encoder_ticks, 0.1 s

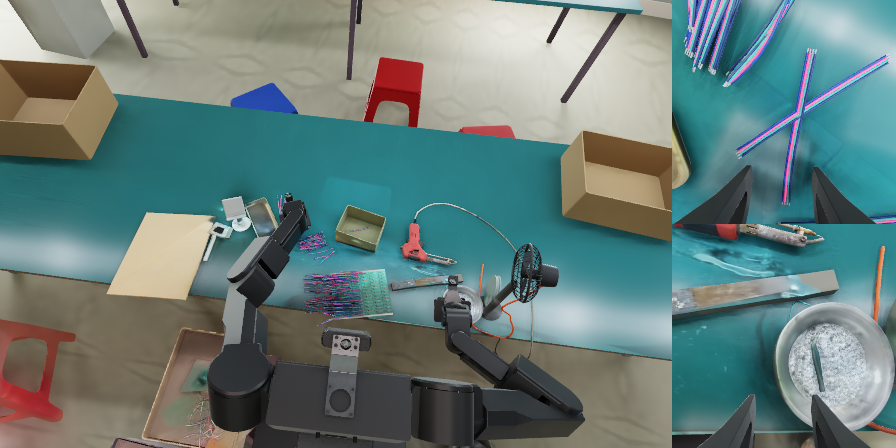R joints -14 59 46 -128 -38 -54 64, 350 -316 104, 57 -11 -82, 1 -99 14, 35. L joints 57 -11 -54 40 57 42 -71, 611 210 13, 12 4 -99, 38 -93 1, 38. Camera -102 18 1269, 52 3 -86, 10 -99 2
1886,2721,2569,597,1616,1436,2772,35,2698,1918,1438,2499,2699,2529,1244,38

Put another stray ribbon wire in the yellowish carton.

1886,2721,2569,597,1616,1436,2772,35,2698,1922,1438,2495,2700,2532,1244,39
